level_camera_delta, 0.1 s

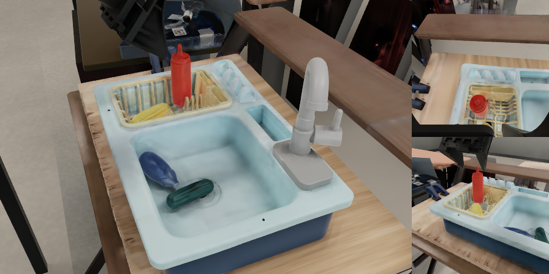R -84 285 584, 68 64 35, 45 1 -89, 60. Camera 460, 0 63 78, 100 1 0

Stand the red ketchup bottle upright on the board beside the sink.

R499509500498499502501
